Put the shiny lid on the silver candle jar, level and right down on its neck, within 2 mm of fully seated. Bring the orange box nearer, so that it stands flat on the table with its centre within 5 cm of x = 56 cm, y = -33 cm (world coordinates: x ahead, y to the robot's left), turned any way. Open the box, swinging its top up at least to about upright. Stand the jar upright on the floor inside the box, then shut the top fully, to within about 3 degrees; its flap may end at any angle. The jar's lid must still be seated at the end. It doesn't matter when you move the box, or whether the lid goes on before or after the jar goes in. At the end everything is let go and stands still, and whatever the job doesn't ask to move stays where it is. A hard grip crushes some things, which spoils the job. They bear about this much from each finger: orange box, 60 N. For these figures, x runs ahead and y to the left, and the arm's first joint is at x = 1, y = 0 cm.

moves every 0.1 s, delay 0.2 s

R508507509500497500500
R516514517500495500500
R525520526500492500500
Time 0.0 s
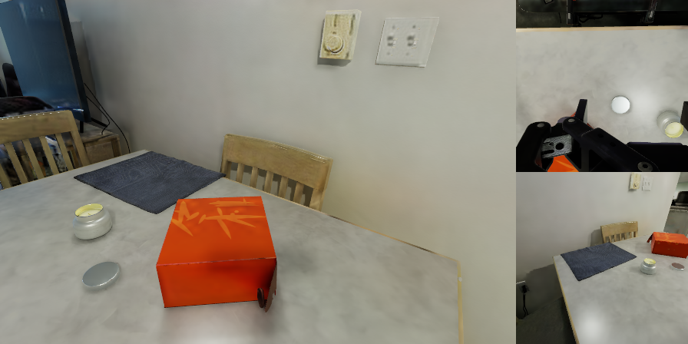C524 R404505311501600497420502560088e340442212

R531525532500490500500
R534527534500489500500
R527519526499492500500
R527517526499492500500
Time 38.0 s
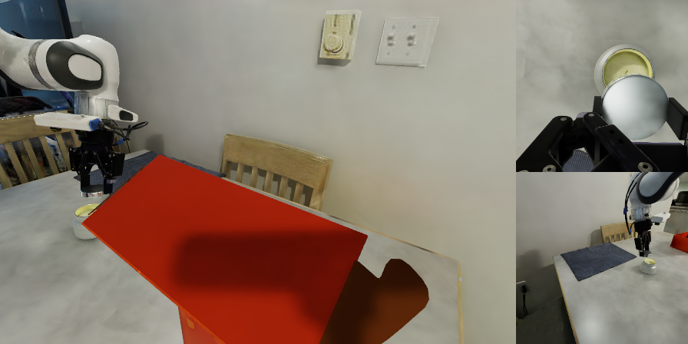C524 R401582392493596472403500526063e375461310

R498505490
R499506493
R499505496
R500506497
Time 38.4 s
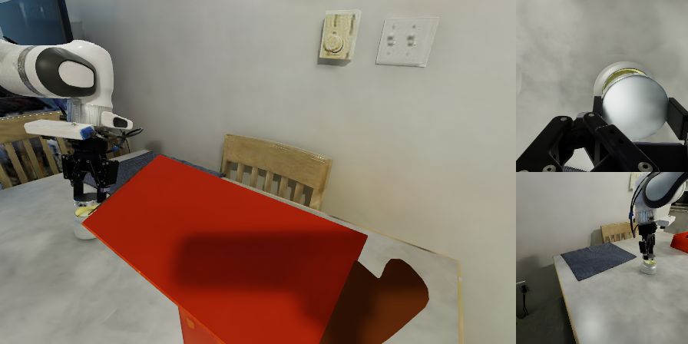C524 R400584387493596472404500526063e375458307

R500506498
R500505499
R500503501
R501500502
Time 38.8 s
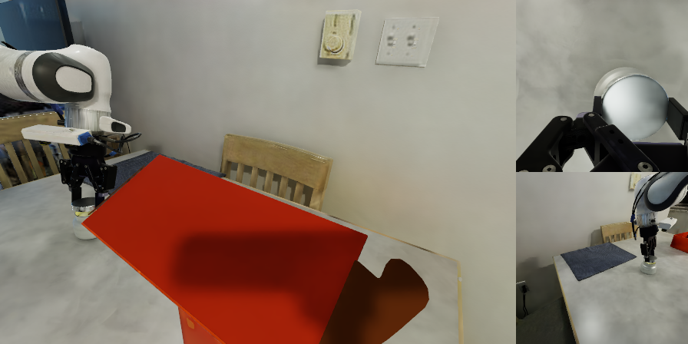C524 R399586386493596472404500526063e375458307

R501499503
R501499503
R501499503
R501499502
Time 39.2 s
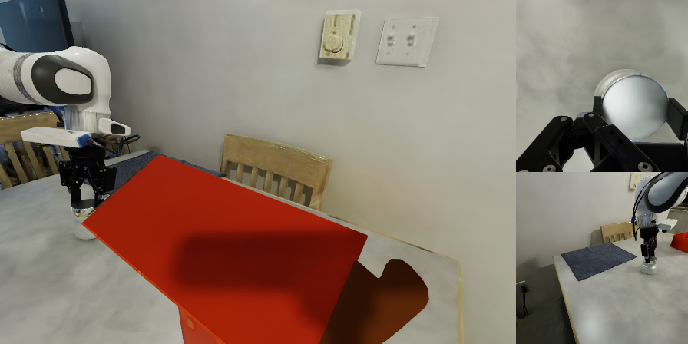C524 R399587385493596472404500526063e375458307

hold
hold
R500502500
R499506499
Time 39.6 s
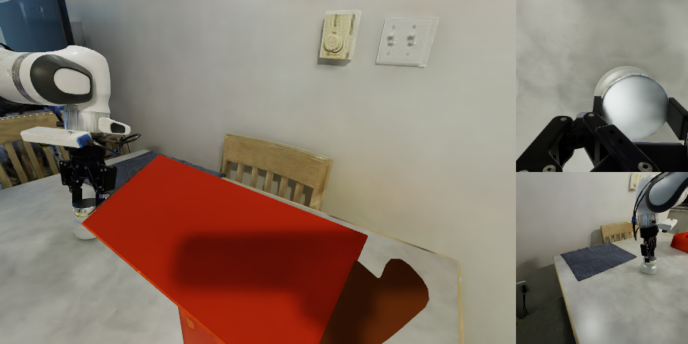C524 R400587386493596474403500526063e375457307

R499508498
R499509496
R499510497
R499511497
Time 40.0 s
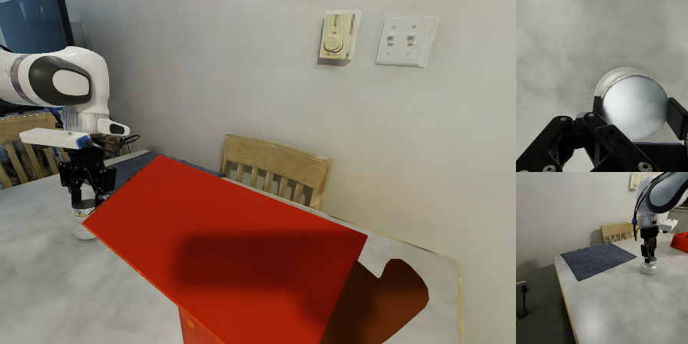C524 R399588385494596474403500526063e374457307

R499510498
R500508500
R500507501
R501505501
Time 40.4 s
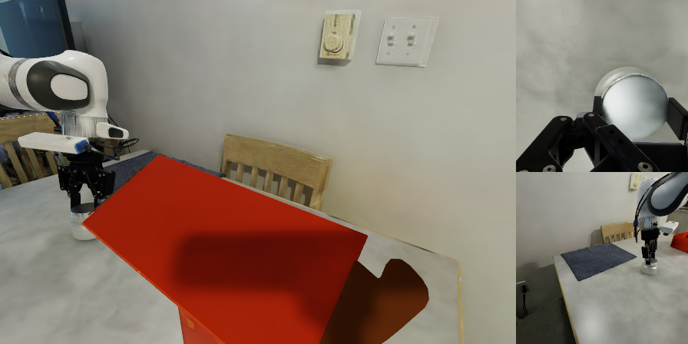C524 R399590384494596474403501526063e374457307

R501505501
R501505502
R501505502
R501505502
R501505502
R501504502
R501504502
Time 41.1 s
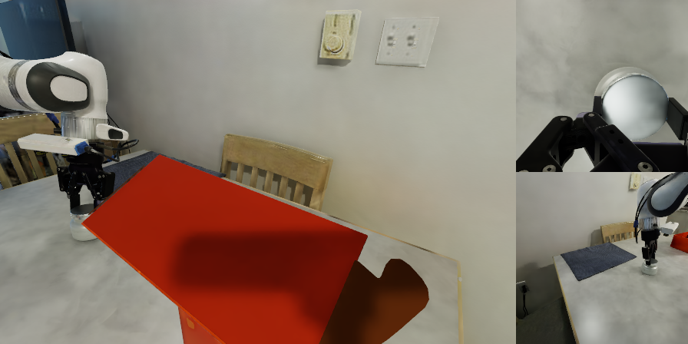C524 R399590384494596474403500525063e374457307

R500501501500500501526
R500499500500500501526
R500499500500501501525
R500498501500501500516
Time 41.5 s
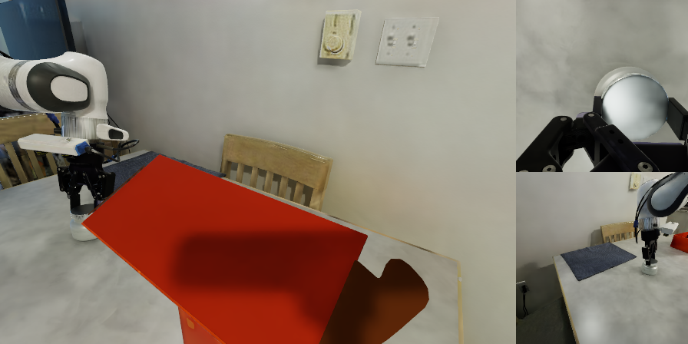C524 R399590384493596474403500525067e375458307

R499501502500501500507
R499504502
R499510502
R499514503
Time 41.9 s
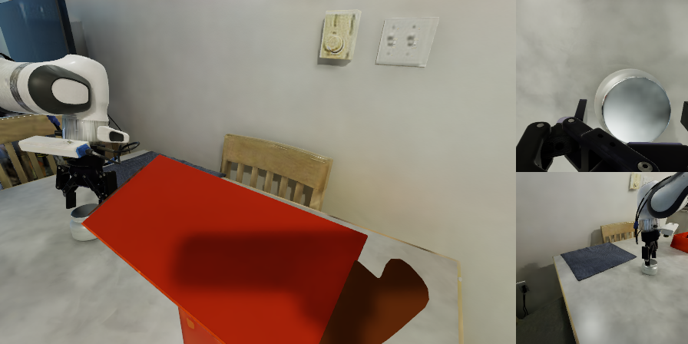C524 R399591383493596474403500525088e375458307

R500511503
R500510503
R500508504
R500507505
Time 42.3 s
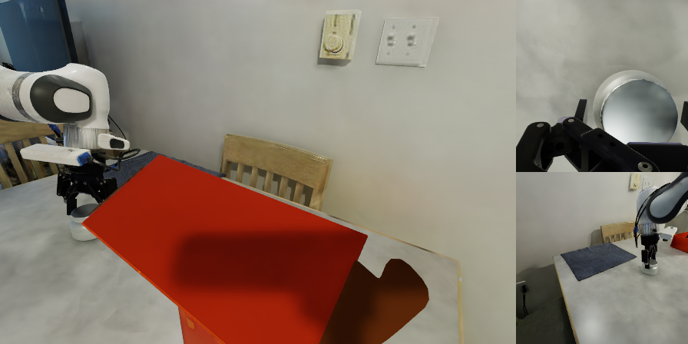C524 R399595383493596473403500525088e375460309

R500505505
R500505505
R500505504
R500505504
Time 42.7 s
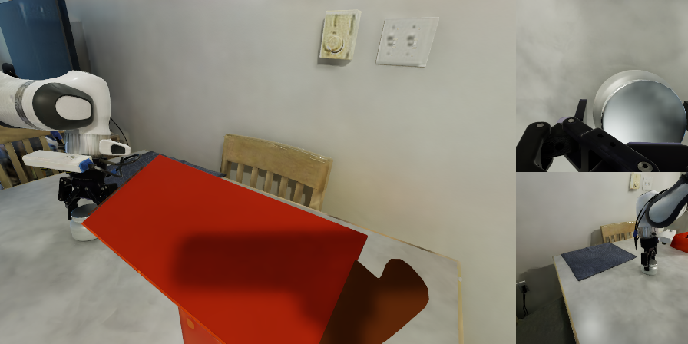C524 R399599383494596473403501525088e375462310

R499504504
R499501505
R499499505
R499497505
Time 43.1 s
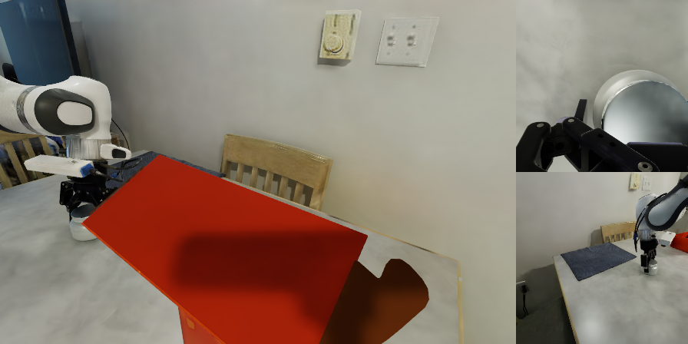C524 R399602383494596473403501525088e376463311

R500496505
R500496504
R500496504
R499496503
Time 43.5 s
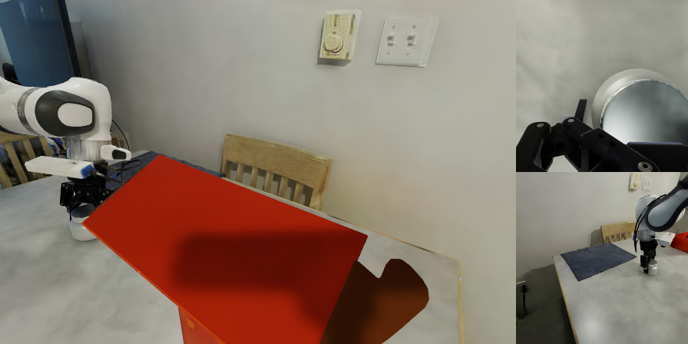C524 R399602383494596473403501525088e376463312

R498497502
R498498501
R498498500
R498498499
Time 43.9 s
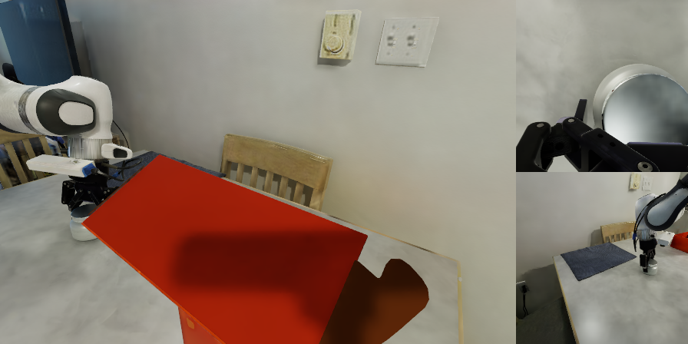C524 R399602384494596474403500525088e376463311

R499498499
R499498499
R499498499
R500498498
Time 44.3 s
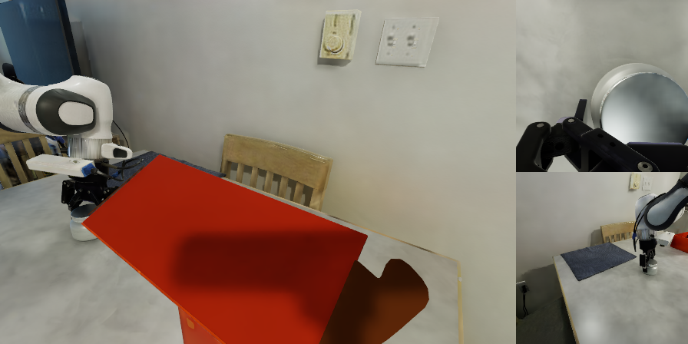C524 R399602384493596474403500526088e376463311

R500498498
R500498498
R500498498
R500499498
R500499498
R499499498
R499499498
R499499498
R499500498
R499500498
R499500498500500500482
R500500498500500500482
R500500498500500500485
R500500499500500500490
R500500499500500500490
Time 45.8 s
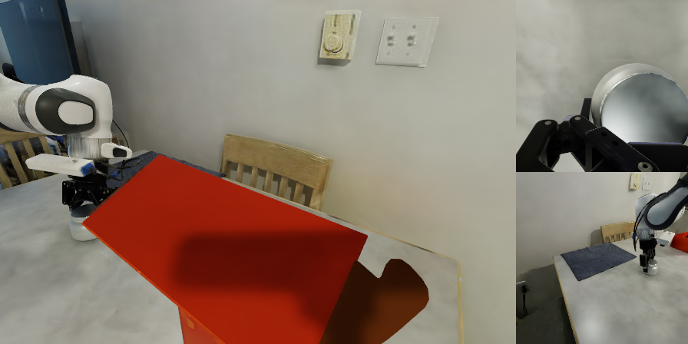C524 R399601384493596474403500526080e376463311

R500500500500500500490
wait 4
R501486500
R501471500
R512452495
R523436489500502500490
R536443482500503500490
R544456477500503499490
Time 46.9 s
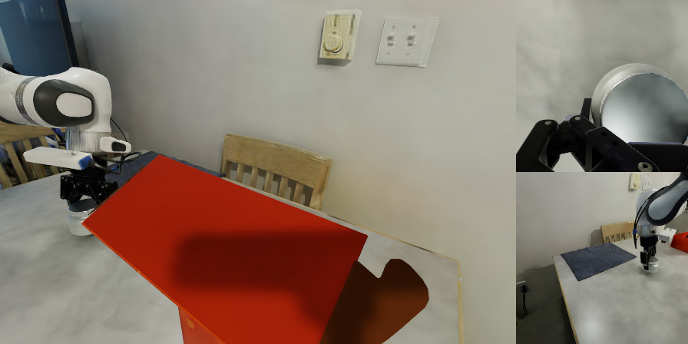C524 R399595384492596474404499527080e376460309

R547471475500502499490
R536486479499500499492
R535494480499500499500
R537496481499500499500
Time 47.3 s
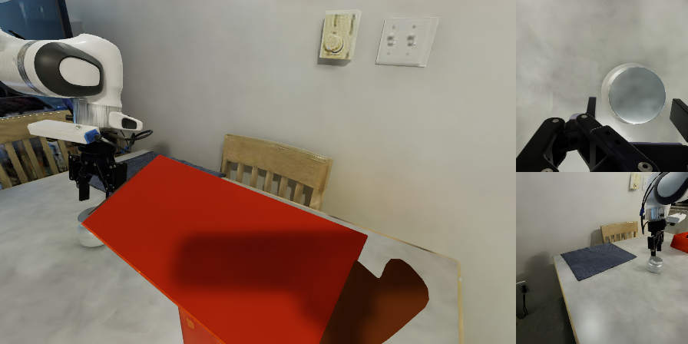C524 R411581379490596476406499533071e379453301

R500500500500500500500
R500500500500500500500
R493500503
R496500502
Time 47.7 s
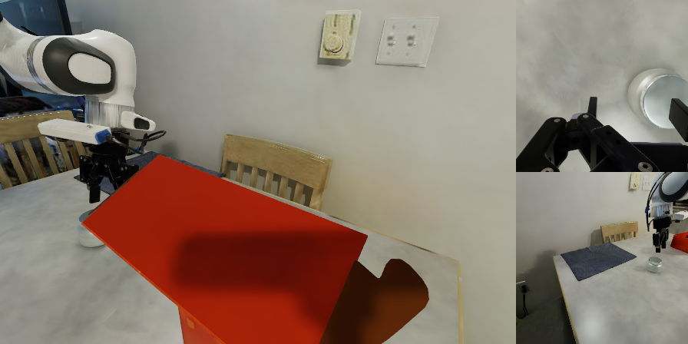C524 R417580375489596476407499536070e381452299

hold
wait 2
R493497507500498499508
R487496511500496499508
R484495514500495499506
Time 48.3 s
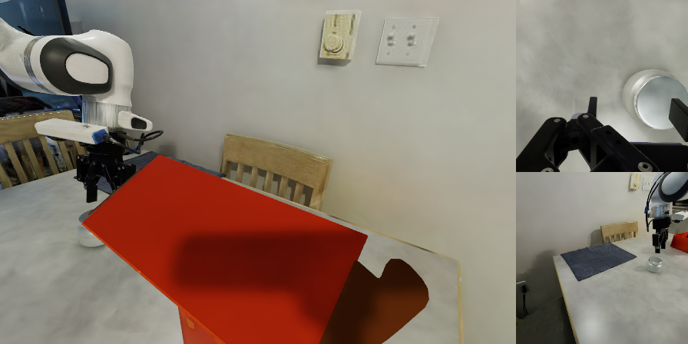C524 R416580375489596476406498535071e380452299

R485494514499495499510
R489494513499495498510
R493495512499496498508
R496496510499496498500
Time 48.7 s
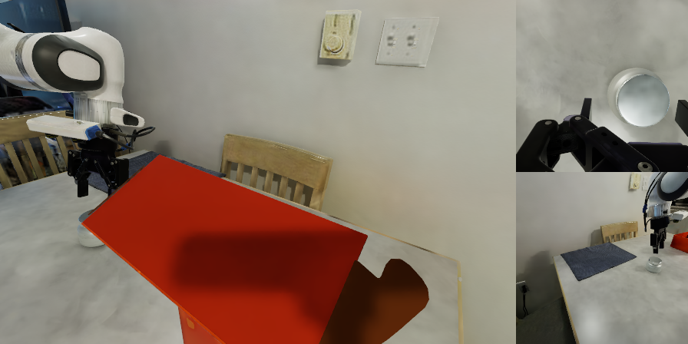C524 R410579378490596476405498531084e378451300

R498497509499496498500
R498497509498496498500
R498497509498496498500
R499497509498497498500
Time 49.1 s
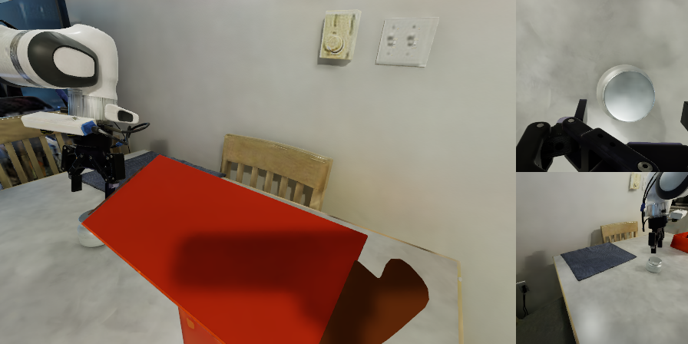C524 R408578380491597476404498529088e377451300

R501499508499497498500
R504500507499498498500
R505501505
R506501505
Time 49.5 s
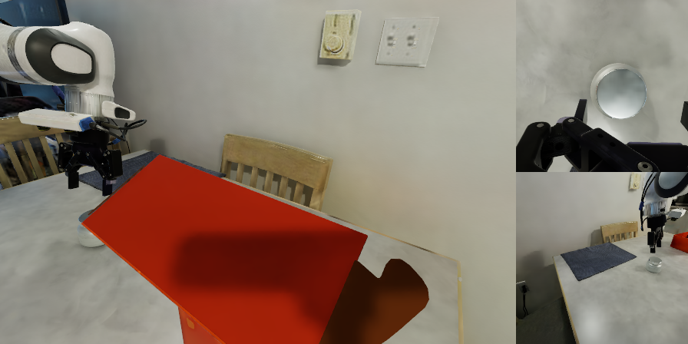C524 R405577381491596475404498527088e377451300

R506502505
R506502505
R505502504
R503503504
R502504503
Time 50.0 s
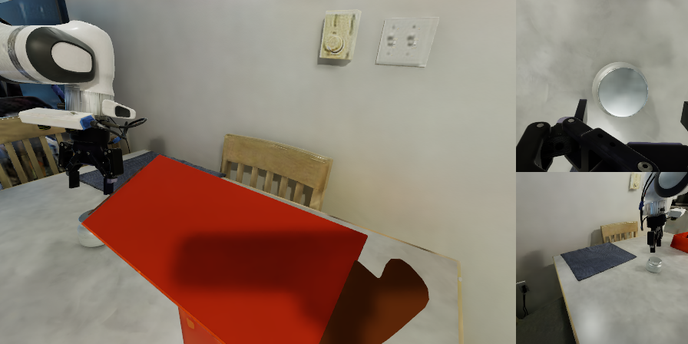C524 R406576381492597475403499526088e377451300

R501504502
R500502501
hold
hold
